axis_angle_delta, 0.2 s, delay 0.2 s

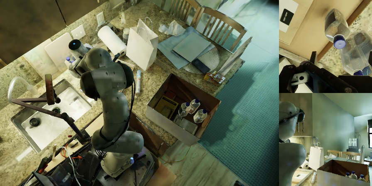R 269 595 385, 17 21 -96, -78 62 0, 89. Camera -88 -205 1489, 35 30 -89, 66 -75 1

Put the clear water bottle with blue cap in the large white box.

position: 0.1 2.2 -1.3; rotation: -0.56 0.63 -0.54 0.8
